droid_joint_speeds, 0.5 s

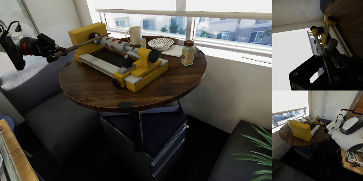R joints 14 1 31 -146 -76 93 65, 440 80 142, 54 -81 -21, 0 25 -97, 20. Camera 218 -588 370, 54 59 -60, 67 -73 -11

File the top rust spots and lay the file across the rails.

[-0.06, 0.27, -0.12, 0.36, -0.21, 0.00, -0.12, 1.00]
